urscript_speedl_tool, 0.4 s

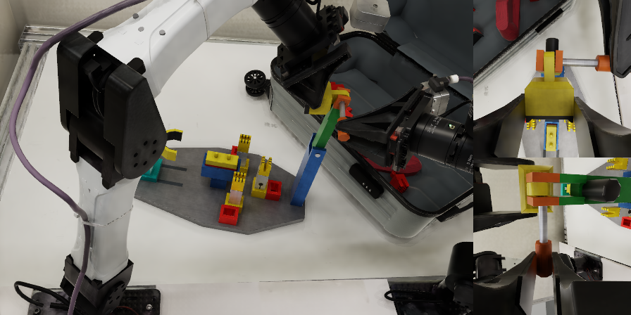R 216 419 427, -73 28 62, 33 94 -3, 15. L 177 408 496, 74 67 -6, -8 0 -100, 46. Camera 710, 10 76 64, 99 -13 0

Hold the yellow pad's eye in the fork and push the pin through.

speedl(in_tool([0.000, 0.000, 0.000, 0.00, 0.00, 0.00]), a=5) # right
rq_move(255) # right
speedl(in_tool([0.000, 0.000, 0.001, 0.01, -0.03, 0.01]), a=5) # left
rq_move(251) # left
